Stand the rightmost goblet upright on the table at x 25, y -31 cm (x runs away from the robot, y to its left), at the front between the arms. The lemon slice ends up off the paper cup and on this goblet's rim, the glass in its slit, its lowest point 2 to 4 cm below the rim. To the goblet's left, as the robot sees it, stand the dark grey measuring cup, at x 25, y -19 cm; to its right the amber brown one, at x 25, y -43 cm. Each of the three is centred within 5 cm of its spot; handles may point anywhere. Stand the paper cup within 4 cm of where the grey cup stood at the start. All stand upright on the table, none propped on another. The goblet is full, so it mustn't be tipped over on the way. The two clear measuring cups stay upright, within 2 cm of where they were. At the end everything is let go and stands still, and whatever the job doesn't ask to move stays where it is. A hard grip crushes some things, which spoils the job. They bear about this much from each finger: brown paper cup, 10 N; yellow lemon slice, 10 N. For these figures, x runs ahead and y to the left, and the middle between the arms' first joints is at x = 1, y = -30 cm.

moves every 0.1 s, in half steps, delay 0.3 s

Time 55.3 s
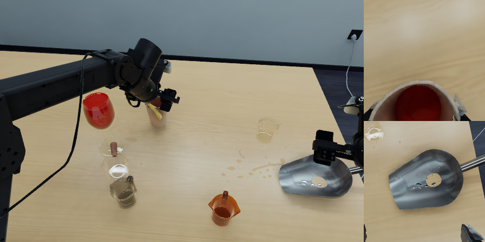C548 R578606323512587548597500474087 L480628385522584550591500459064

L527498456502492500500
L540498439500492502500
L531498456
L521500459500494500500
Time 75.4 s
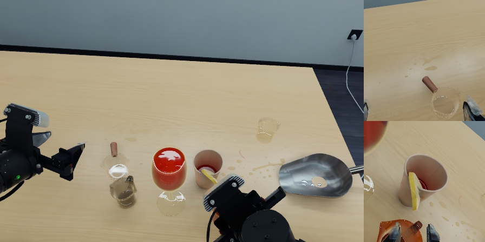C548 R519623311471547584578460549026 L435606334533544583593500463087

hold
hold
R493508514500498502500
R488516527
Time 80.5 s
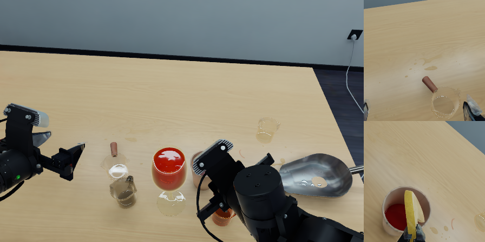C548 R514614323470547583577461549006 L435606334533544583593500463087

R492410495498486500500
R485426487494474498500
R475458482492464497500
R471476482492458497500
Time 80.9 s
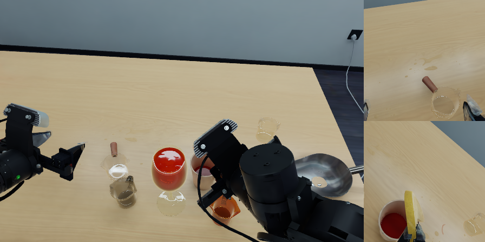C548 R514600324469545584577461550006 L435606334533544583593500463087

R469492480494456494500
R467494480496456496500
R467496480496456496500
R467498480496456496500
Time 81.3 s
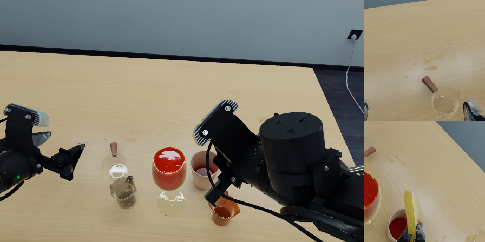C548 R511592322454549574565462566006 L435606334533544583593500463087

R467496478496454498500
R469496478496456498500
R477496483498470500500
R481496483498472498500
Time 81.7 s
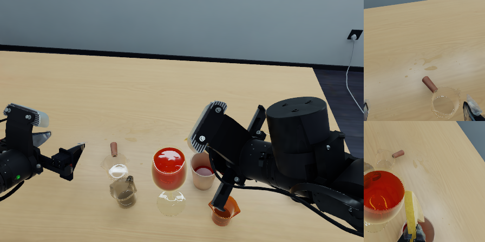C548 R505592319439553559545463581006 L435606334533544583593500463087

R481494485498474498500
R481494483498472500500
R485496487498478500500
R485496487498478500500
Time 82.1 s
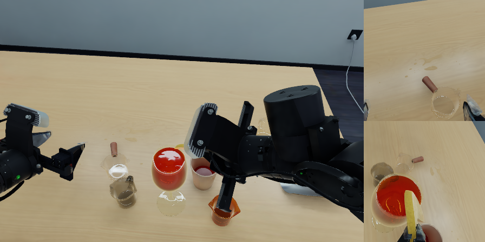C548 R502592317431556545529464589006 L435606334533544583593500463087

R483494487498476500500
R483494485498476500500
R487496487498482502500
R491496489498490502500
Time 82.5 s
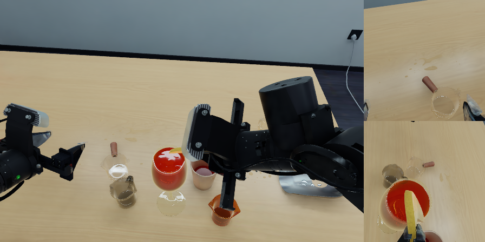C548 R500592315426558536517464592006 L435606334533544583593500463087

R495494492498494504500
R496492494
R496492494
R496494494
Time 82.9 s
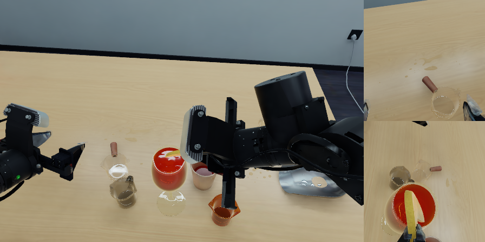C548 R498592314425558530510465593006 L435606334533544583593500463087

R496496494
R498498496
hold
hold
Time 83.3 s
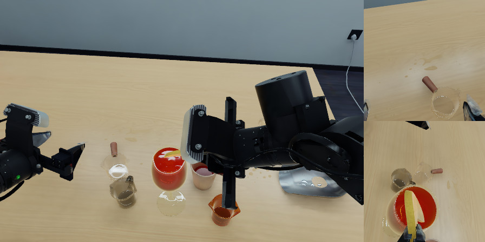C548 R498592314423557529509465593006 L435606334533544583593500463087

hold
hold
R502504502502500500500
R502510504
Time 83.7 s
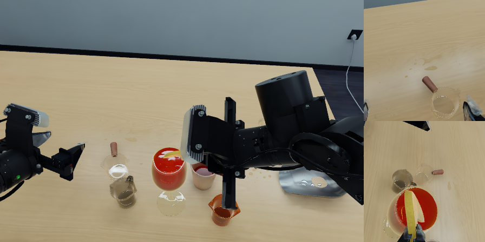C548 R498592313423557528508465593006 L435606334533544583593500463087

R502512506
R502514504502500498500
R502514504
R502514502
R502514502
R502514502
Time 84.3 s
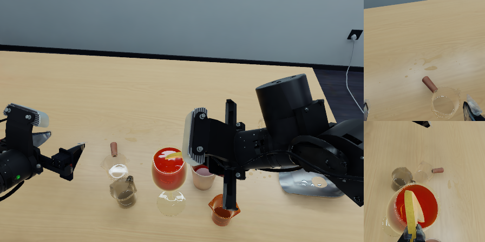C548 R498594314423557528508465593006 L435606334533544583593500463087

R502512502
R502514500
R502516500
R502514500
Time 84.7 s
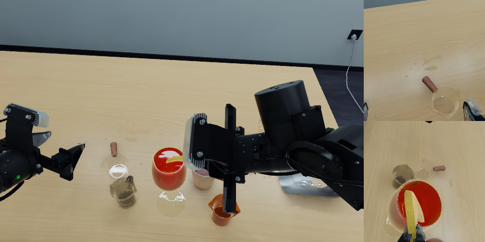C548 R499596314423558528508465593006 L435606334533544583593500463087

R502514500
R502516500
R502516500
R504518498
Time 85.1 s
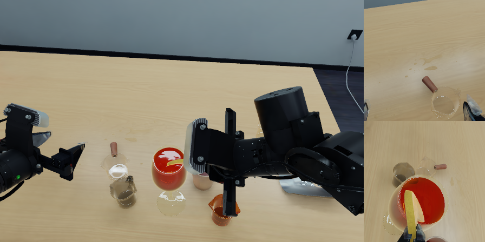C548 R499598314423557529508465593006 L435606334533544583593500463087

R504518498
R504516498
R502510498
R500506498
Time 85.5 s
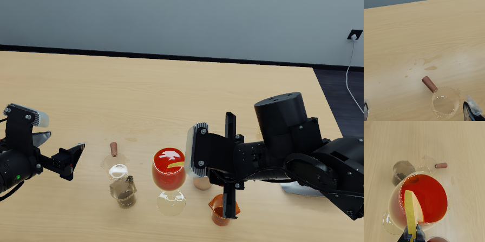C548 R499601314423557529508464593006 L435606334533544583593500463087

R500504500
R500504500
R500504500
R500504500
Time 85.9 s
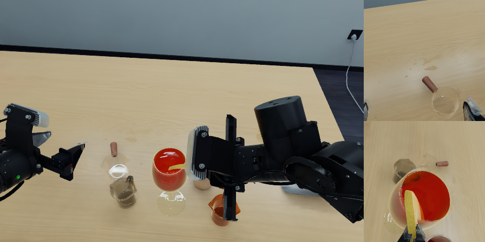C548 R500602313423557529508464593006 L435606334533544583593500463087

R502504500
R502504500
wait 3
R500500498500500500520
R500500498500500500520
R500500500500500500513
hold
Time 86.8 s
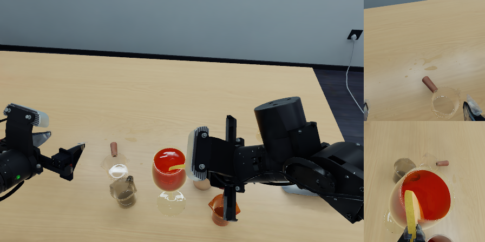C548 R500602313423557529508464593009 L435606334533544583593500463087

hold
hold
hold
R516488495
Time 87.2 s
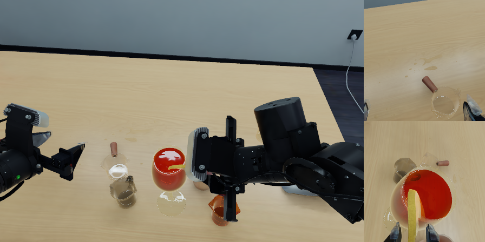C548 R500602313423558529508464593025 L435606334533544583593500463087

R531476488
R547462481
R555456476
R566452470500498500540
R572448465500498500540
R560456466498496500540
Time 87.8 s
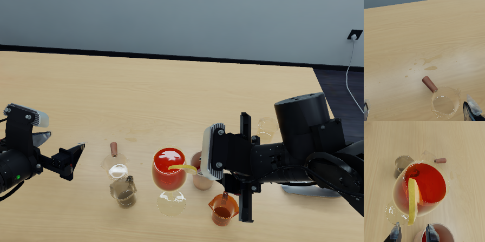C548 R507597311424557530510464593025 L435606334533544583593500463087

R544468471498496500529
R523486481498496500517
R505496490498496500506
R498500496
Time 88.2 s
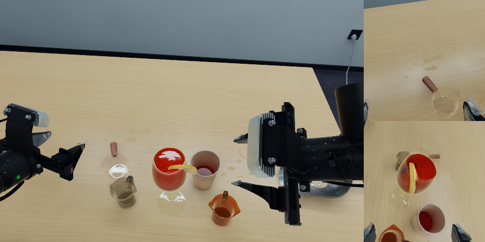C548 R519588307424556531511463592076 L435606334533544583593500463087

hold
hold
hold
hold
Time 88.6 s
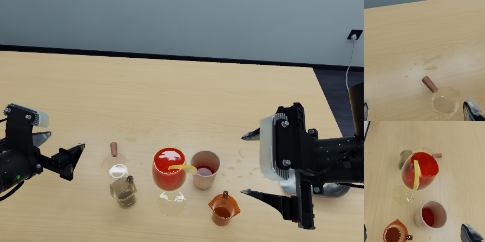C548 R521587306423557530509464593087 L435606334533544583593500463087

hold
hold
hold
hold
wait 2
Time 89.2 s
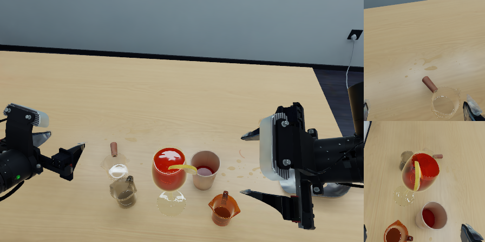C548 R521586305423557530509464593087 L435606334533544583593500463087

hold
hold
hold
hold
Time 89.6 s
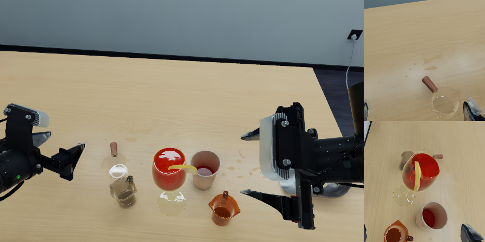C548 R521586305423557529509464593087 L435606334533544583593500463087

hold
hold
hold
hold
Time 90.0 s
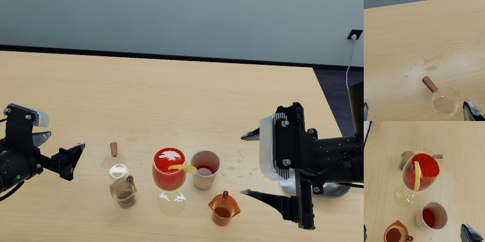C548 R521586305423557529509464593087 L435606334533544583593500463087

done
